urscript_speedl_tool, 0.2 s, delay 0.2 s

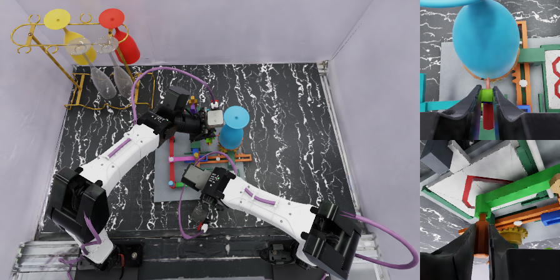R 54 761 147, 6 99 13, -87 -1 49, 15. L 23 692 300, 85 52 8, 5 7 -100, 14. Camera 839, 1 93 37, 100 -1 0

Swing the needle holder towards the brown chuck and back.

speedl(in_tool([0.000, 0.000, 0.000, 0.00, 0.00, 0.00]), a=5) # right
rq_move(255) # right
speedl(in_tool([0.013, -0.002, -0.059, 0.05, 0.04, 0.02]), a=5) # left
rq_move(183) # left
